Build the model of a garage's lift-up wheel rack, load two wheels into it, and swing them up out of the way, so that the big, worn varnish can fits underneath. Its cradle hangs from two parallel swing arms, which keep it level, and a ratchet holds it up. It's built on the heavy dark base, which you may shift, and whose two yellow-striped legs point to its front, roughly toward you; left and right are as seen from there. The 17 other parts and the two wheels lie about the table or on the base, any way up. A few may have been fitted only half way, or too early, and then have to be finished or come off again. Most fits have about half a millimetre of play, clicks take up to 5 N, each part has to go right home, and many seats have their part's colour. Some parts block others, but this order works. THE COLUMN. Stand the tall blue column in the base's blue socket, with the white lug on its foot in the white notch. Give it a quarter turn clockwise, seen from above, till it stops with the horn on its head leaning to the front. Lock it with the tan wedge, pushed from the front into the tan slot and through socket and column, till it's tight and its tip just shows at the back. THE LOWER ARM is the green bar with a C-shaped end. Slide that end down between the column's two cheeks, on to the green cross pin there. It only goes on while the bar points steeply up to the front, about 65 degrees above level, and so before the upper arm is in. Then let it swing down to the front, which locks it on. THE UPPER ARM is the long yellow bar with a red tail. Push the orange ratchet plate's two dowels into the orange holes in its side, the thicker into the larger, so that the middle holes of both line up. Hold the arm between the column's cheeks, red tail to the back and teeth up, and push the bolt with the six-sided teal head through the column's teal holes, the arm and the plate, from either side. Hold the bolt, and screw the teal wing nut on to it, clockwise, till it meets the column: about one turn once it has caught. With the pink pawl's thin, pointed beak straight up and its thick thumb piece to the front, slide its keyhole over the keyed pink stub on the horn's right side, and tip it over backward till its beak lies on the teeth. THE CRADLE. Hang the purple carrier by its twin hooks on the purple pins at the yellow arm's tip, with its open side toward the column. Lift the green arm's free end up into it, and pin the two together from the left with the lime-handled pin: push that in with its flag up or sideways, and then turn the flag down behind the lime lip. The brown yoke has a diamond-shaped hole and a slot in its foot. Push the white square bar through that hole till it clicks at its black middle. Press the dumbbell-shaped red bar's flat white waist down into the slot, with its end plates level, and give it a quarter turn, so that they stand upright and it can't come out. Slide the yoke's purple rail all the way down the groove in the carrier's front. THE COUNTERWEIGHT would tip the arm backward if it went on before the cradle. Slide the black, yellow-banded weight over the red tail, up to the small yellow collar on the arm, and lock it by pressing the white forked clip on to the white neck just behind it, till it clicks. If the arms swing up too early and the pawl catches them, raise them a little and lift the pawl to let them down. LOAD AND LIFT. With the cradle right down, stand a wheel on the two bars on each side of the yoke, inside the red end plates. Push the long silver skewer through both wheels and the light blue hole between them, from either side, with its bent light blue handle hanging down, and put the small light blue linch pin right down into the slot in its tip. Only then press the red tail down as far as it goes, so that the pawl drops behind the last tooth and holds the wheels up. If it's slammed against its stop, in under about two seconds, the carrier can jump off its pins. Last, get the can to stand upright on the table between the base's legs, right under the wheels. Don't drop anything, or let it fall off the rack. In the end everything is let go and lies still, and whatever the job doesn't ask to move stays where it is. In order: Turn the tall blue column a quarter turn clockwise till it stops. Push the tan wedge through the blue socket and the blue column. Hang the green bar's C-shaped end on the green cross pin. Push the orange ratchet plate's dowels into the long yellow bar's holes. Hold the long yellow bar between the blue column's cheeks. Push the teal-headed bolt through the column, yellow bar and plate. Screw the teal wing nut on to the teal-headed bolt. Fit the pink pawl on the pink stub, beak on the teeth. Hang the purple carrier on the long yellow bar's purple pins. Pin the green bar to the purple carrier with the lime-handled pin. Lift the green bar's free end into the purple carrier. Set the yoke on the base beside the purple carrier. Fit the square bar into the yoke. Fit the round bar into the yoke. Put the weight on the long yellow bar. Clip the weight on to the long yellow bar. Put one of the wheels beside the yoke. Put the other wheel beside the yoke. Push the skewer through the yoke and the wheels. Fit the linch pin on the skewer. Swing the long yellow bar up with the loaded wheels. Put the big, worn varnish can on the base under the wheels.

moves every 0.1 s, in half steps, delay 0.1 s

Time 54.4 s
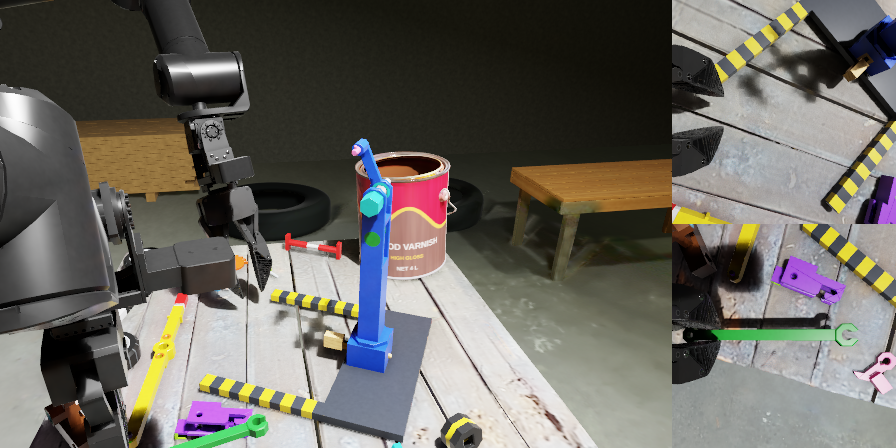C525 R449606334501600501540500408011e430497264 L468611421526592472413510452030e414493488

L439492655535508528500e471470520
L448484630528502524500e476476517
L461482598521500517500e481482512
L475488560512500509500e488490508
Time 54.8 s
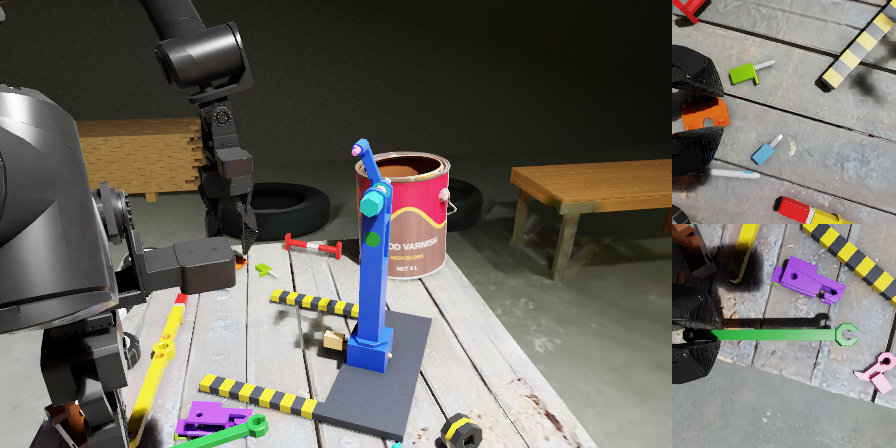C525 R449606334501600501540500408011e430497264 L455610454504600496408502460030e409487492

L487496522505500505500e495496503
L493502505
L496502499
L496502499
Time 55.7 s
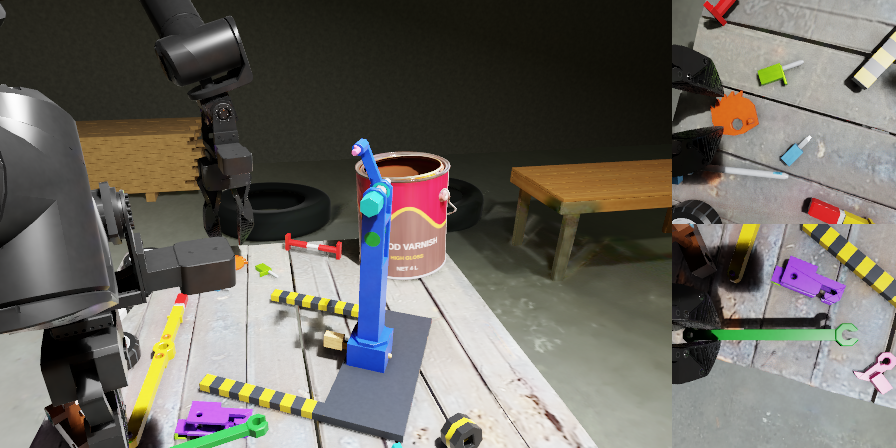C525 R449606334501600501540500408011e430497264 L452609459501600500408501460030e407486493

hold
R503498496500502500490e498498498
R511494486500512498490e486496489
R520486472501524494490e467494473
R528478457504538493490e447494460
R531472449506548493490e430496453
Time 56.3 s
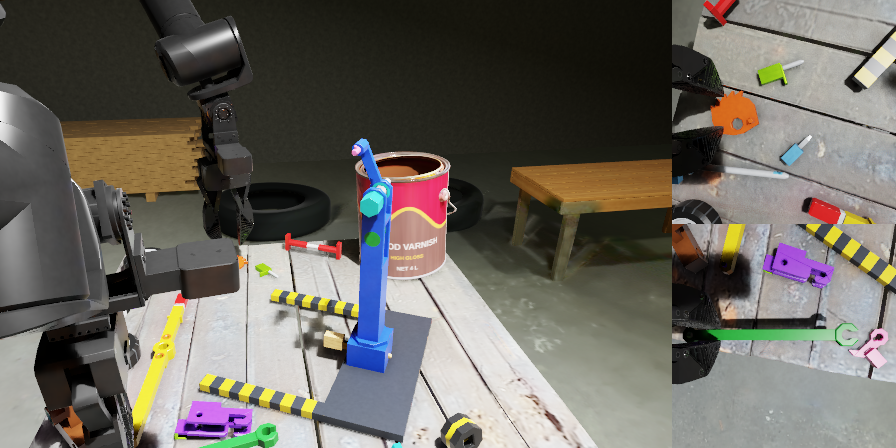C525 R452604330504600501528500404011e425497261 L452609459501600500408501460030e407486493

R532470445510558492490e415506449
R527468449514564493490e401518448
R519466457520570494490e389534454
R512468470525574497490e383550465
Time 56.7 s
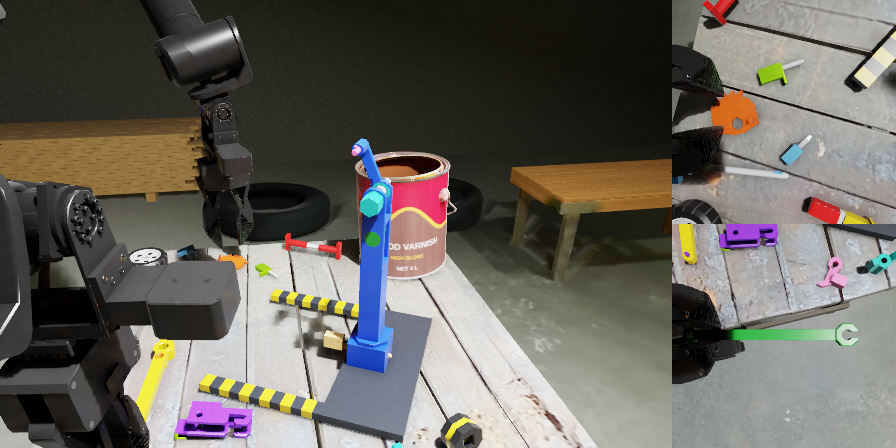C525 R458597320511599506486508401011e408499251 L452609459501600500408501460030e407486493

R501474486532574503490e384568480
R499474516540570504490e389594495
R497472544547566508490e399610513
R493470570553560511490e415618533
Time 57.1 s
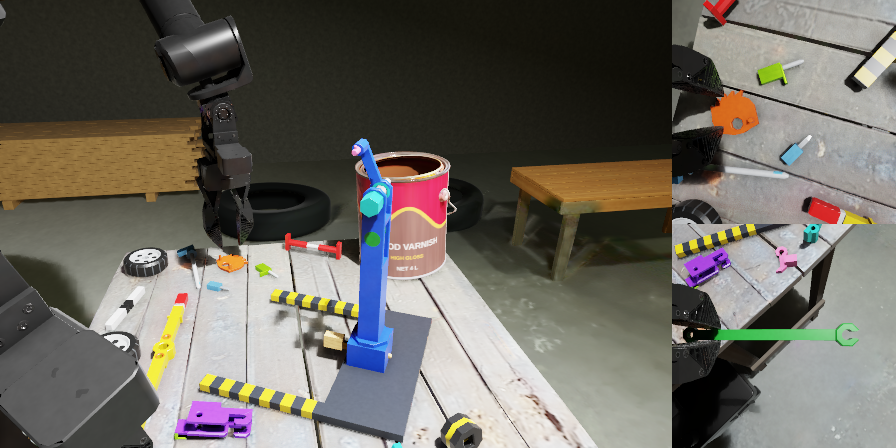C525 R459592318516596523438527426011e385514248 L452609459501600500408501460030e407486493

R495464591554552514490e432624549
R495456611558542516491e454624564
R496444626558532516491e472618576
R496436628556522516491e487608581
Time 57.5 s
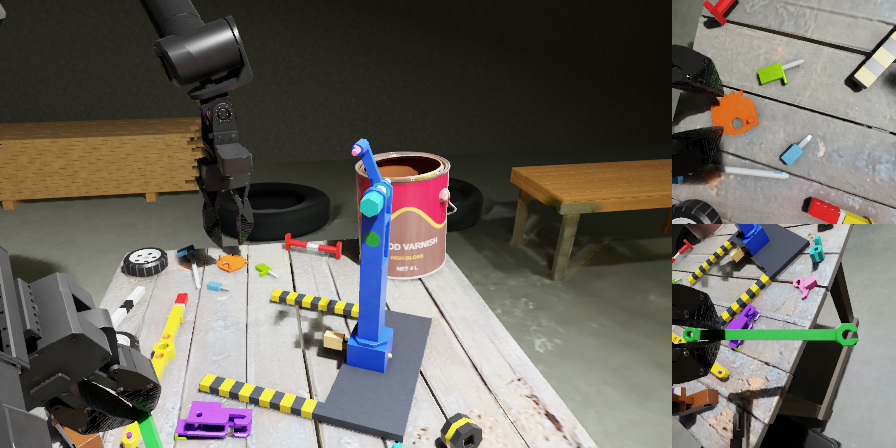C525 R457585337518584552414539467010e372538258 L452609459501600500408501460030e407486493

R494428624552514513491e499592582
R493428609545508511490e507574575
R491434590537502508490e511558566
R492446568527500506490e510540551
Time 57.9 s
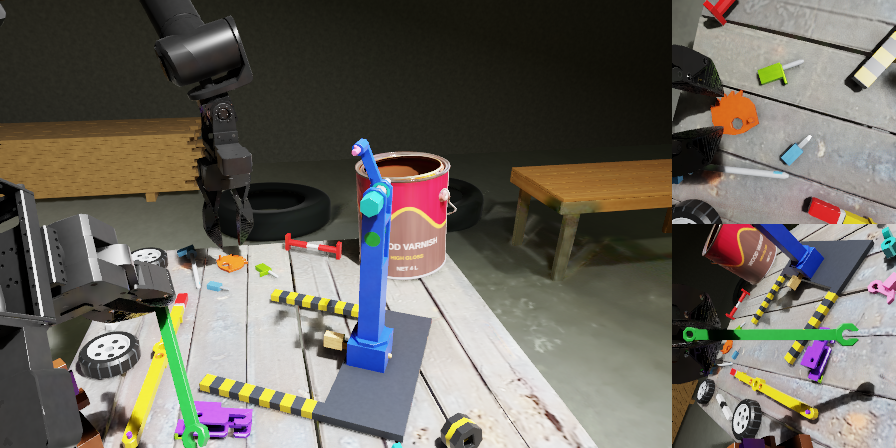C525 R456571359517563575408538489011e371555272 L452609459501600500408501460030e407486493

R496468540516500503490e508524530
R498486518506500501490e506510511
hold
hold
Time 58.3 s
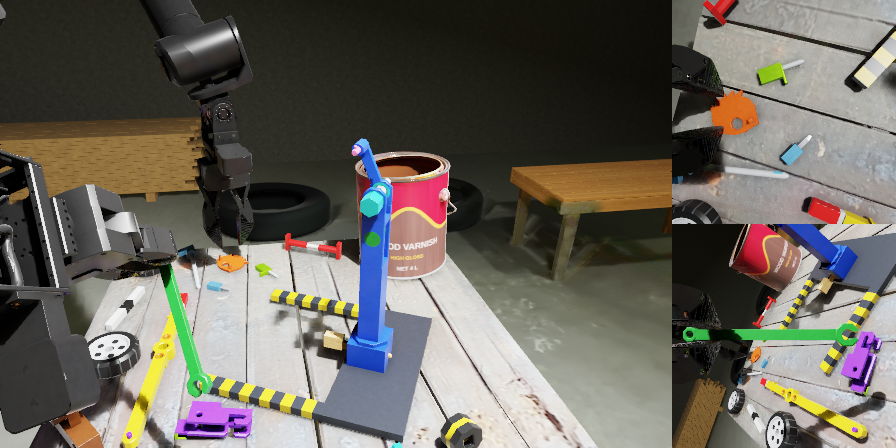C525 R455565366516556581407537493011e372560279 L452609459501600500408501460030e407486493

hold
hold
R520492510507504497490e505510513
R569464539526512491490e526534550
R623426575550520488490e553554597
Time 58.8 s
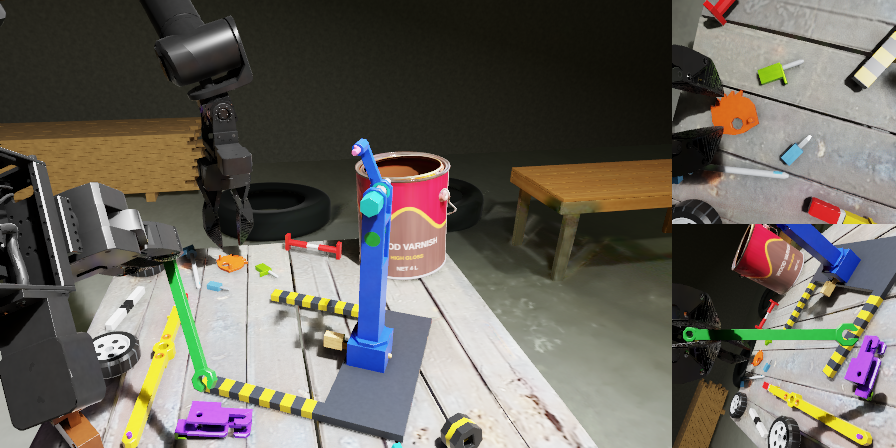C525 R458563369519552583408539496011e374562282 L452609459501600500408501460030e407486493

R648390605564520485490e581558631
R640364622567516483490e592544644
R609366615558508488490e587524629
R565402581537502491490e563506587
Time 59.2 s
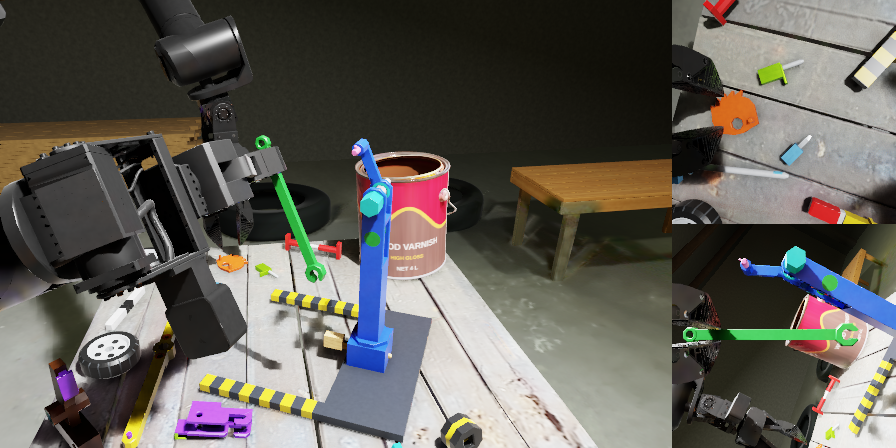C525 R485541389534511594414543526011e387571304 L452609459501600500408501460030e407486493

R527456536515500497490e529500539
R507492508
R502504498
R502502498
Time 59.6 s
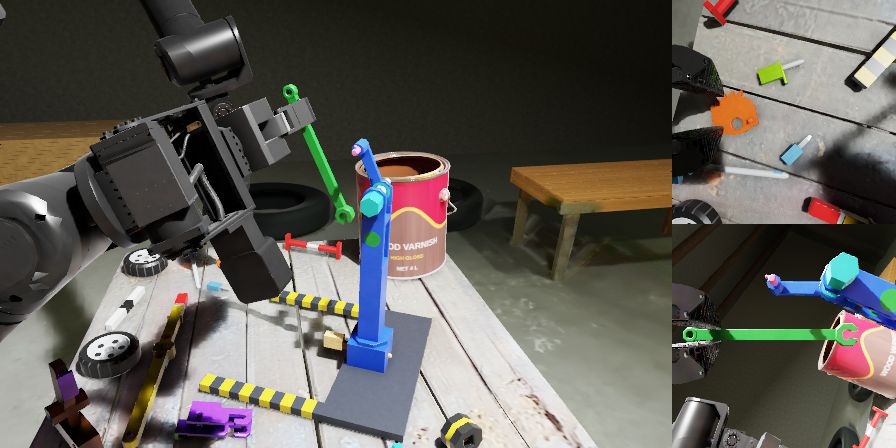C525 R490532396534500594415542531011e394571314 L452609459501600500408501460030e407486493

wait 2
R518504494e510498500
R545504481502498500490e533492499
R552500474e542490497
R535498481e523494497
R509498494
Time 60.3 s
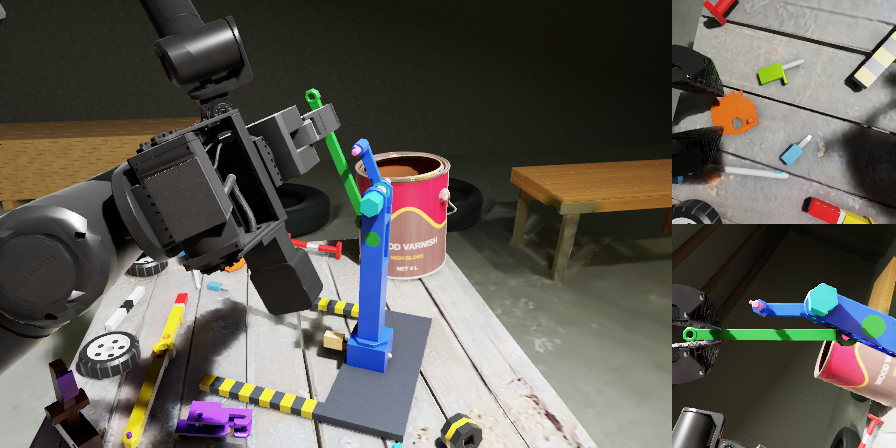C525 R497533393533499594414541531010e399570314 L452609459501600500408501460030e407486493

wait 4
R502502500
R502504500
R502504500
R502504498
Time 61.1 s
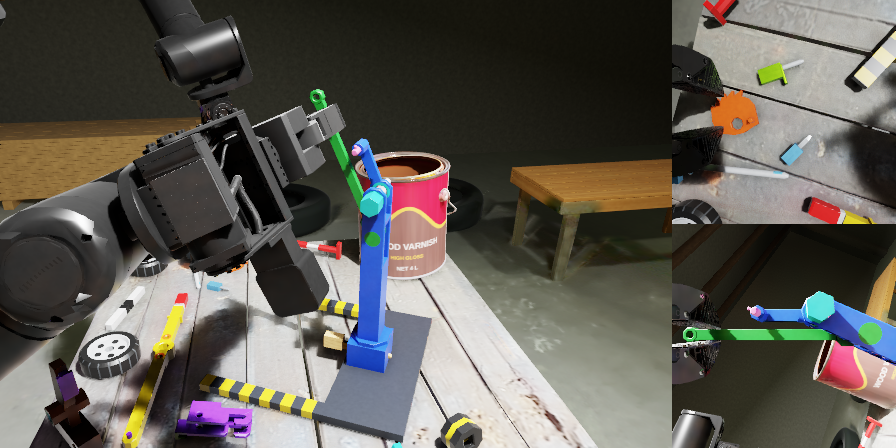C525 R498533392533499594414542530011e400570314 L452609459501600500408501460030e407486493

R502506498
R502506498
R502504498
R504506499
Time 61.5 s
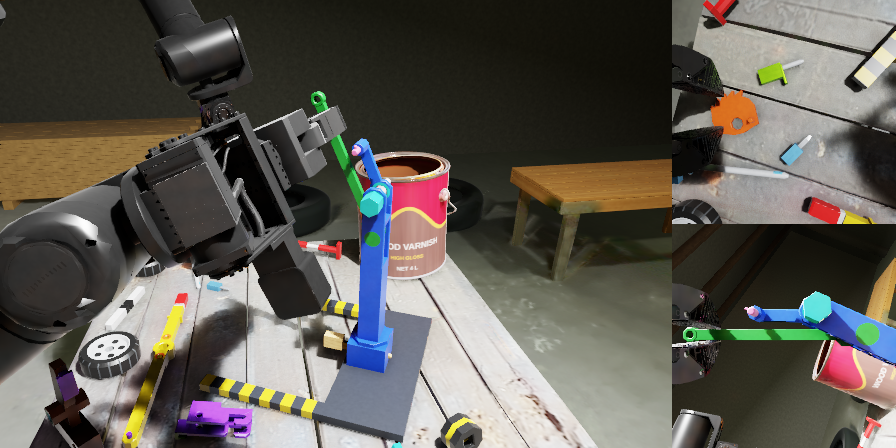C525 R498534392533499594414542530011e400570314 L452609459501600500408501460030e407486493

R504506499
R502506498
R502504498
R502506498
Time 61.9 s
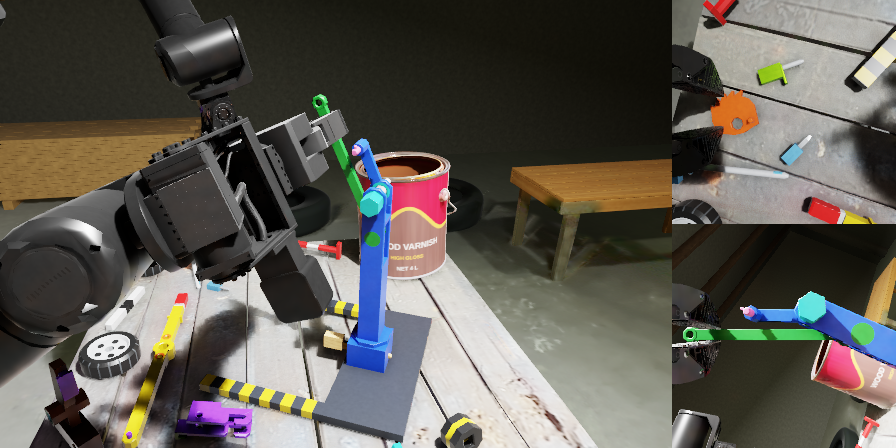C525 R499535392533499594414542530011e400570314 L452609459501600500408501460030e407486493

R502506498
R502506498
R502506498
R502506498
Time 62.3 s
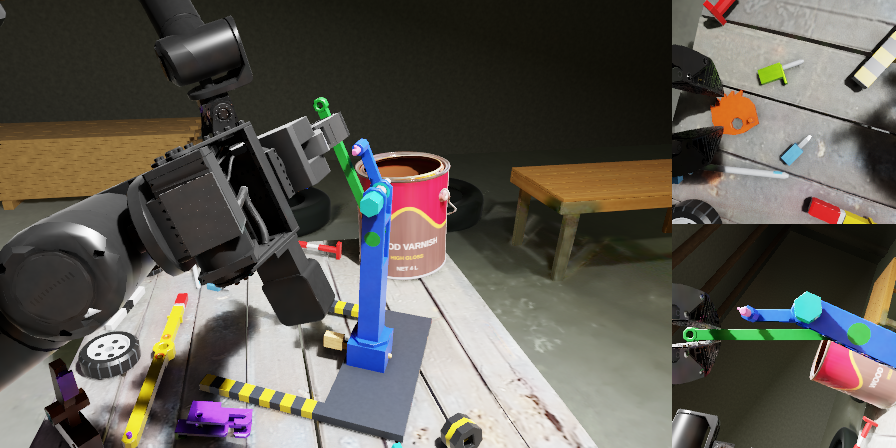C525 R499535392533499594414542530011e400570314 L452609459501600500408501460030e407486493

R502506498
R503506496
R503508496
R504508499
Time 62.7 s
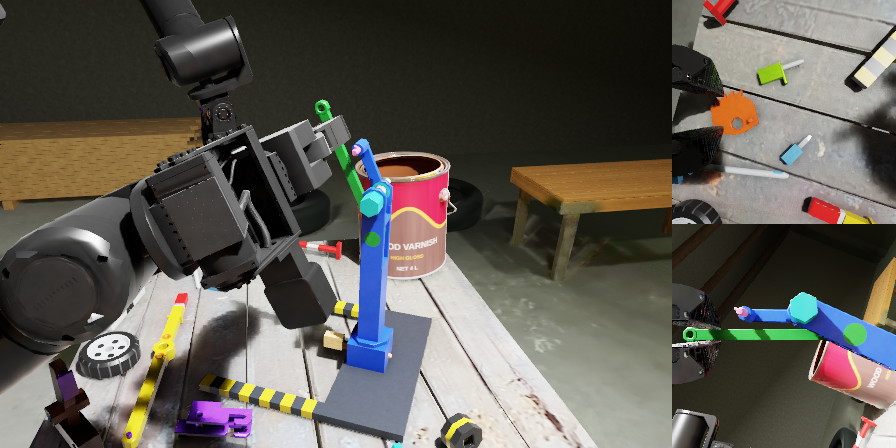C525 R500536392533499594414542530011e400570313 L452609459501600500408501460030e407486493

R504506499
R502504498
hold
hold
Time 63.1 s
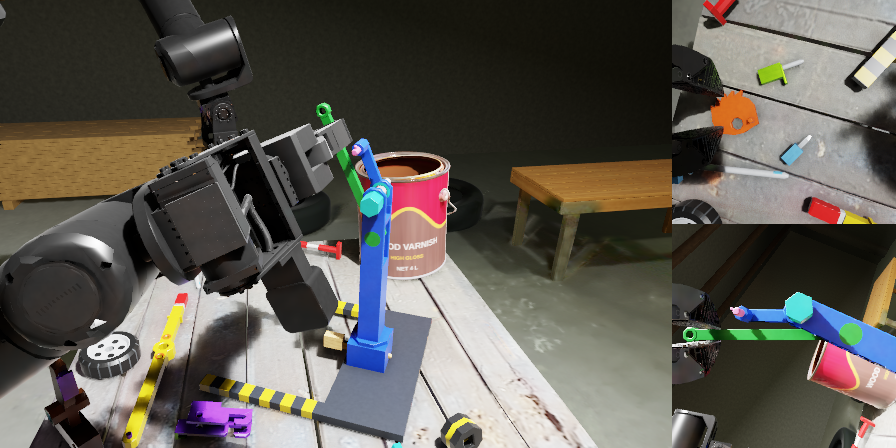C525 R500537392533499594414542530011e400570313 L452609459501600500408501460030e407486493

hold
R500504500500500498490
R498504500499500496490
R496504501
R496504501499502496491
R496506501497502495491
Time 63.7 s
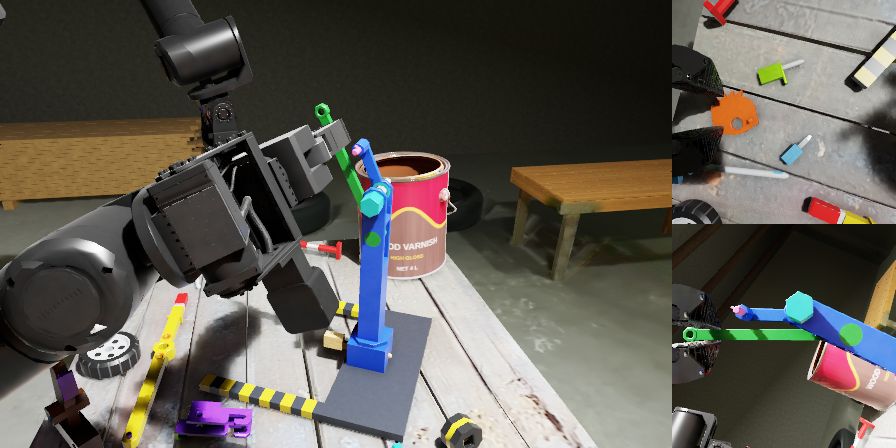C525 R500537392533498595415543530010e399570313 L452609459501600500408501460030e407486493

R496506501
R496504501497500495491
R496506501
R496506501499500496491
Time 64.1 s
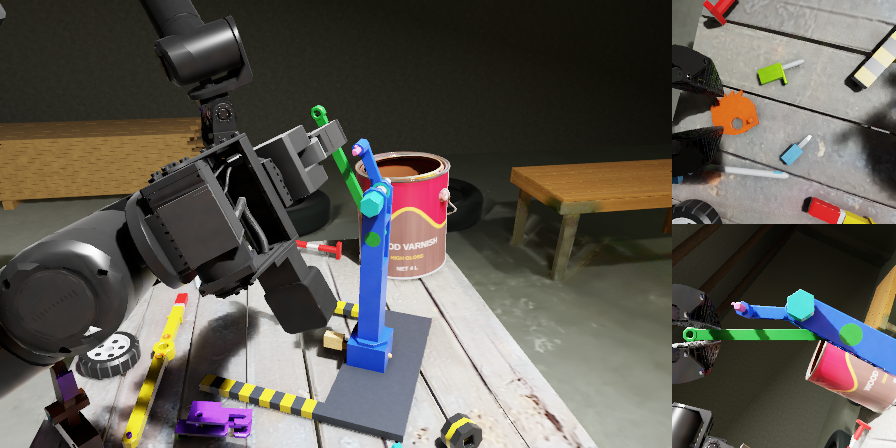C525 R499537392533499594417546530010e398571313 L452609459501600500408501460030e407486493

R496506501499500496491
R496506501497500495491
R496506501
R496506501499500496491
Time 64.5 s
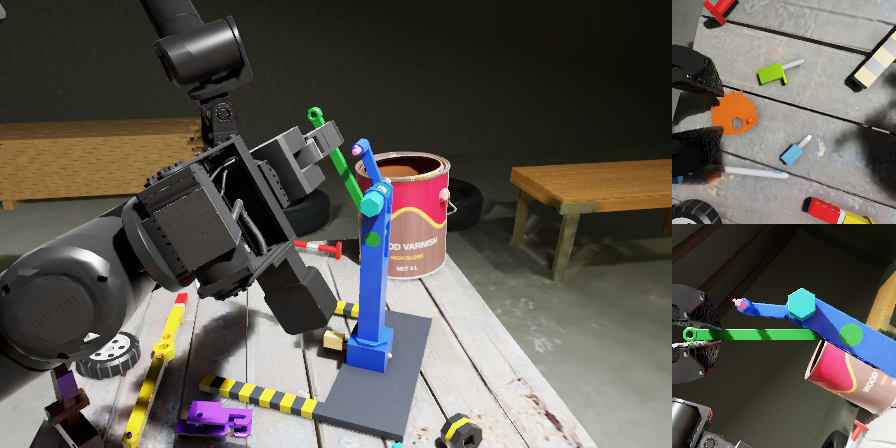C525 R498538393533498594418549529010e398571312 L452609459501600500408501460030e407486493

R496506501497500495490
R496506501497500495490
R496506501
R498506502499502496491
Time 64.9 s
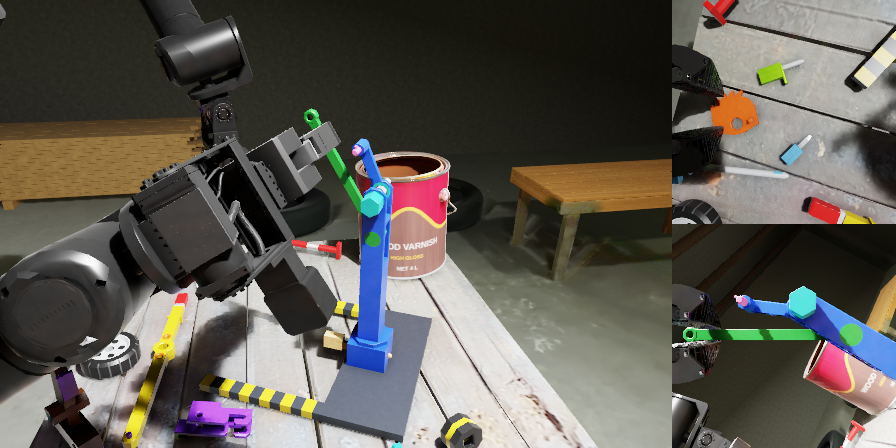C525 R497538393532499595419552528010e397571312 L452609459501600500408501460030e407486493

R498504502
R498504502498500498491e499498485
R496506501497500495491e499498484
R496506501
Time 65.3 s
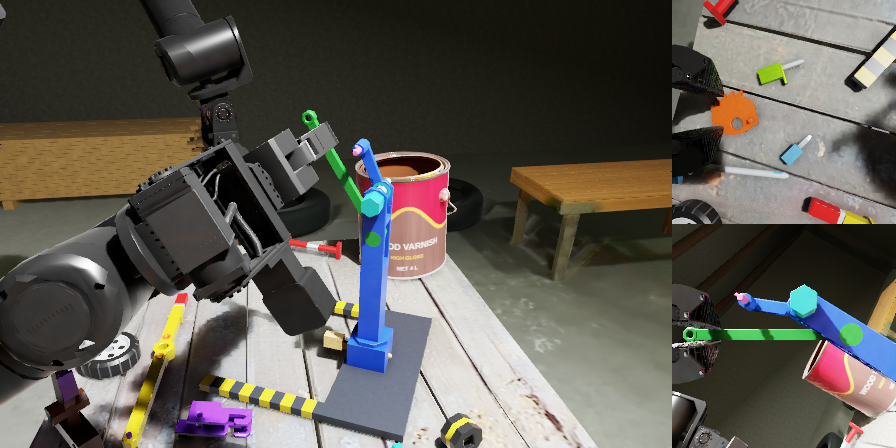C525 R496539393533498594421554529010e396571311 L452609459501600500408501460030e407486493

R496506501499500496491
R496506501
R496506501497500495491
R495506503
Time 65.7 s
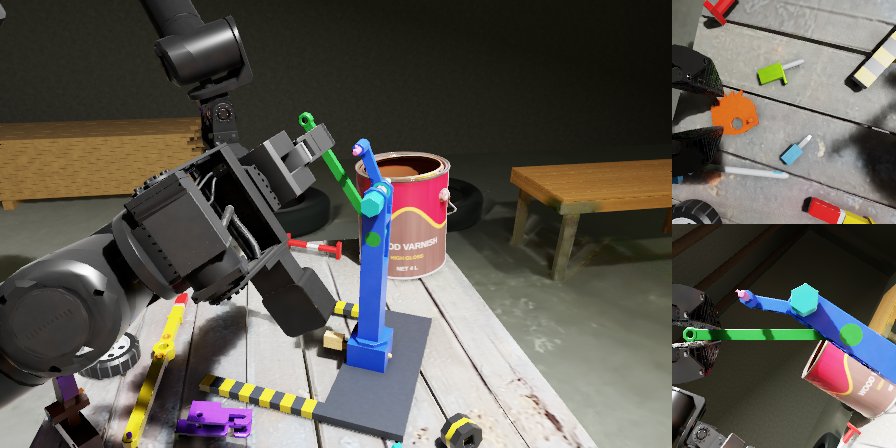C525 R495539393533498595422556528010e396571310 L452609459501600500408501460030e407486493

R498506502499500496491
R496506501499500496491
R496506501497502495491
R496506501e497498483
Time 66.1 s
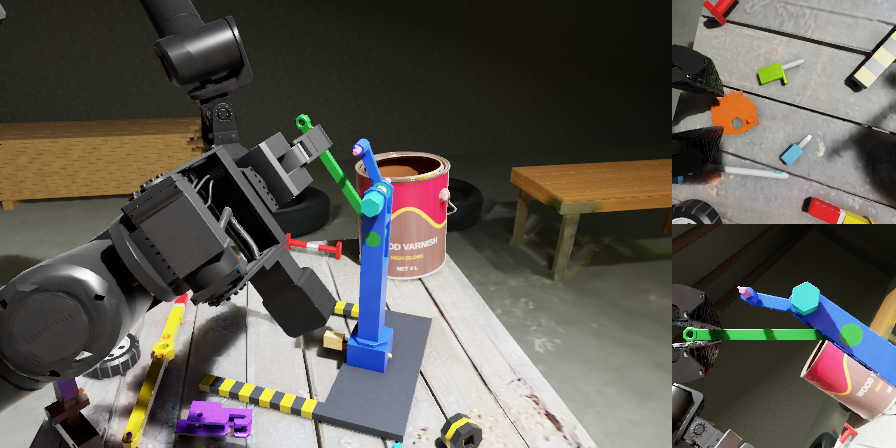C525 R495540394533498595424559527010e395571309 L452609459501600500408501460030e407486493

R496506501499500496491e499498484
R496506501497500495491
R498506502
R496506501499500496491
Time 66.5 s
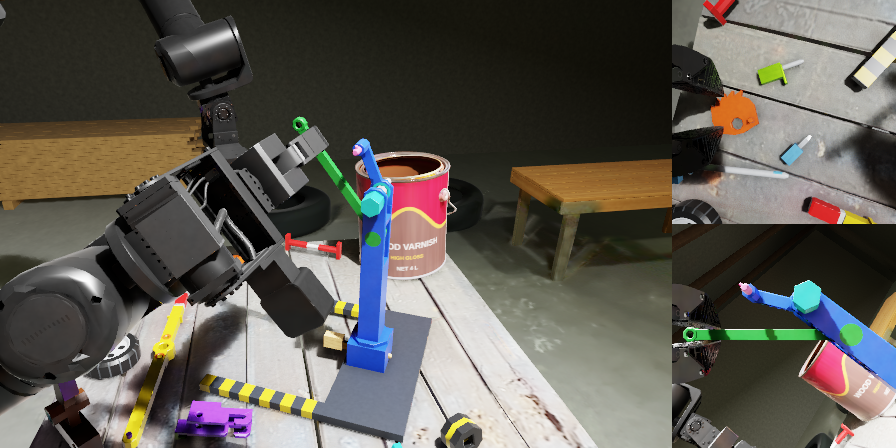C525 R494541394533498594426561527010e395570307 L452609459501600500408501460030e407486493

R496506501497500495491
R496506501497500495491
R498504502
hold
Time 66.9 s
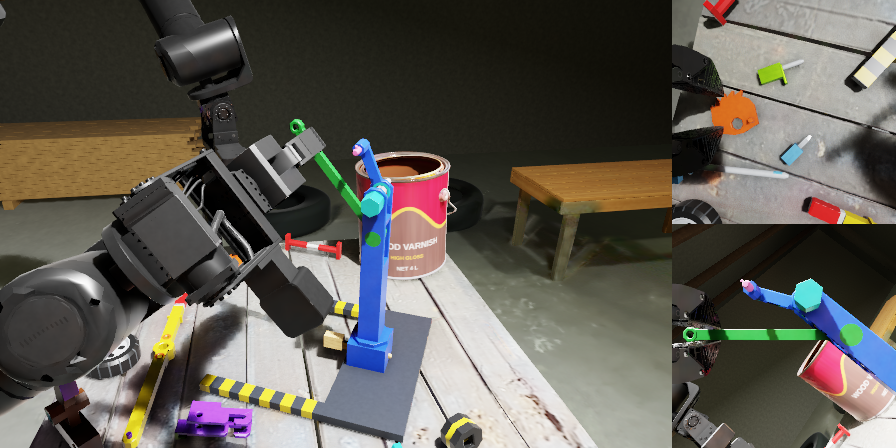C525 R493541394533499594427563526010e395570306 L452609459501600500408501460030e407486493

hold
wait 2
R491510502496500489491
R483518505494500480491
R480522506492500478491
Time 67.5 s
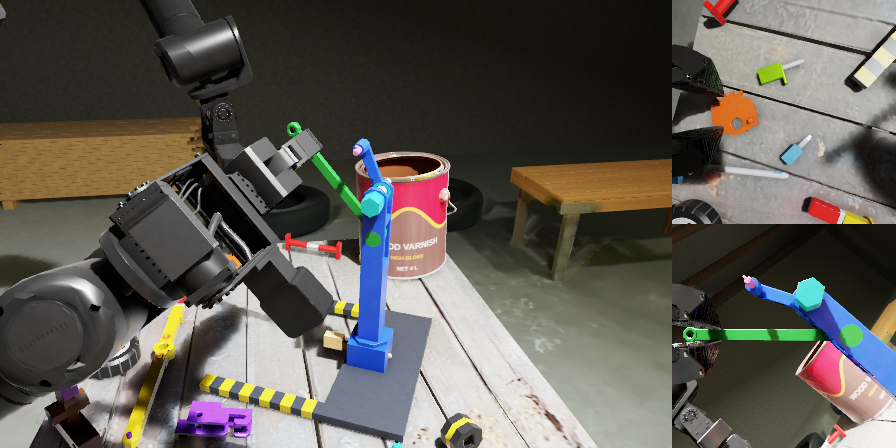C525 R492542395533499595431568525010e394570306 L452609459501600500408501460030e407486493

R482524506492500478491
R482524506492500478491e497492467
R485524505492500478491e500490463
R483526505490500478491
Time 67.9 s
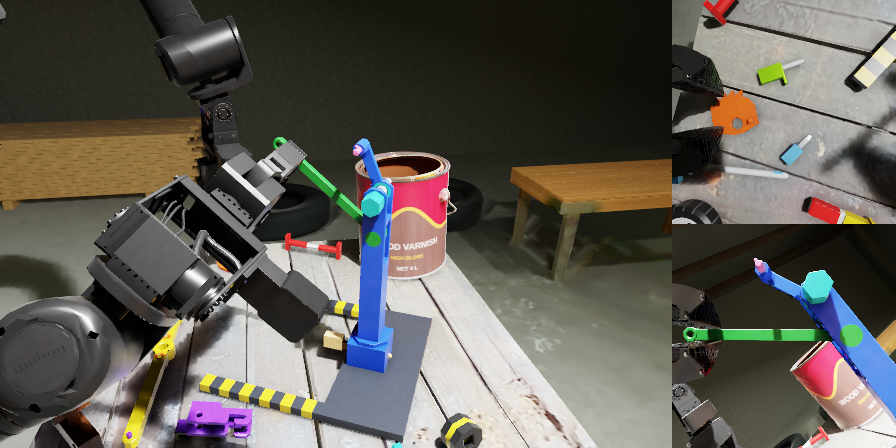C525 R488547396533498595444580521010e392570302 L452609459501600500408501460030e407486493

R485526505490500478491
R487526503492500478491
R489526504492500478491
R491528504492500478491e503492478
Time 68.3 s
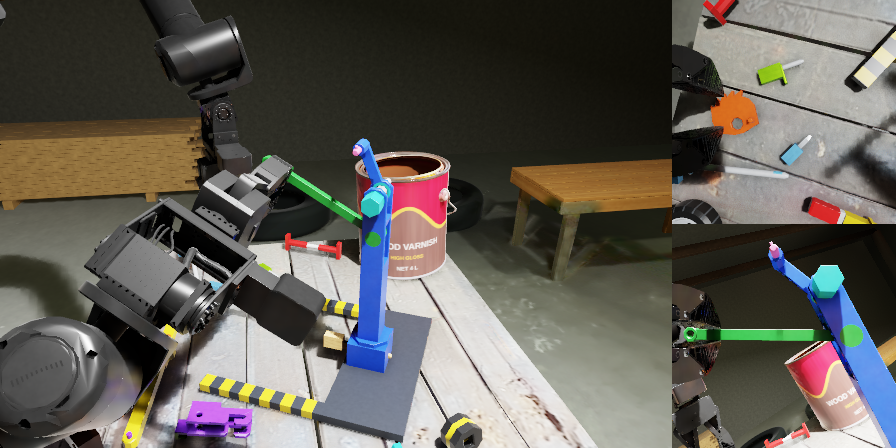C525 R485552397532499595458590516010e392569299 L452609459501600500408501460030e407486493

R491528502492500478491e505492477
R491528502490500478491
R493528503490500478491
R494526501492500478491
